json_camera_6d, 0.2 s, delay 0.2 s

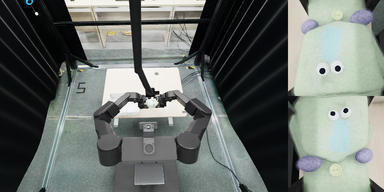R 111 74 1340, -60 44 67, 0 -84 55, 56. L 26 77 1338, 60 40 69, 6 84 -54, 63. Camera 1279, 0 -52 -85
{"right": {"position": [0.111, 0.074, 1.340], "rotation": [-0.803, -0.325, -0.499, -0.003, -0.836, 0.549], "gripper": 0.056}, "left": {"position": [0.026, 0.077, 1.338], "rotation": [0.797, -0.370, -0.478, 0.062, 0.837, -0.544], "gripper": 0.063}}

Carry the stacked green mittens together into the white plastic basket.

{"right": {"position": [0.058, 0.054, 1.324], "rotation": [-0.799, -0.308, -0.516, -0.012, -0.850, 0.527], "gripper": 0.040}, "left": {"position": [-0.030, 0.056, 1.320], "rotation": [0.798, -0.348, -0.491, 0.055, 0.855, -0.516], "gripper": 0.040}}
